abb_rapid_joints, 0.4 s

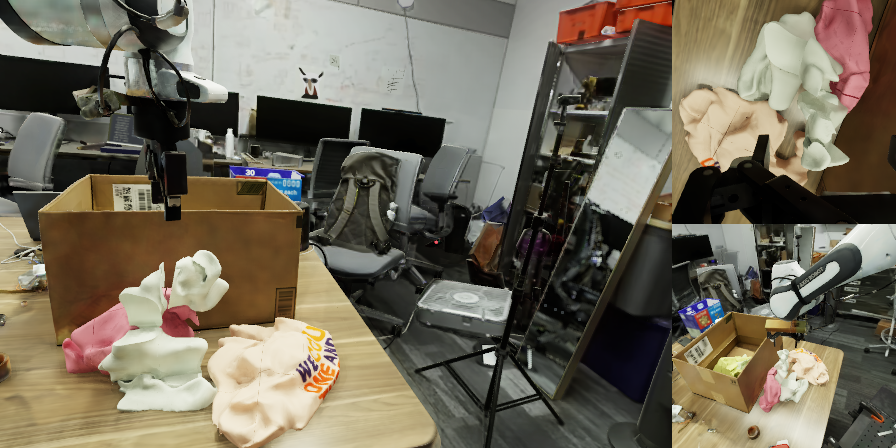R joints 9 3 -2 -127 0 132 52, 542 66 296, 4 2 -100, 72 70 4, 83. Camera 15 -262 465, 95 11 -28, 14 -99 10
MoveAbsJ [8.8,3.0,-2.0,-126.8,-0.4,132.1,52.1], vmax, fine, tool0;
g_MoveTo 83.4;

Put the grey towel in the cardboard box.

MoveAbsJ [8.9,6.9,-2.0,-122.1,-1.2,129.0,53.0], vmax, fine, tool0;
g_MoveTo 84.2;
